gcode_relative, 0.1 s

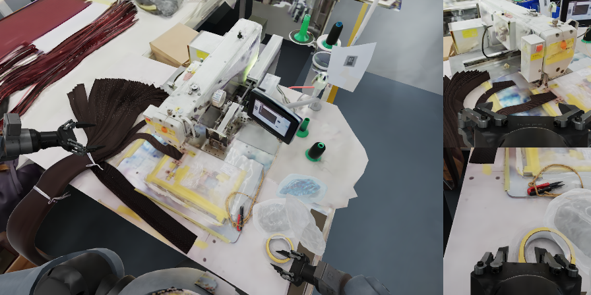R 259 -139 17, 5 62 -78, 100 -7 0, 42. L 305 578 211, 73 -38 -56, -47 -88 -1, 103. Camera 130 1 862, 44 24 -87, 47 -88 0

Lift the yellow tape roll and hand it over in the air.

T1 G91 G1 X0.4 Y1.4 Z-2.3 A0.0 B0.0 C0.0 S41.8
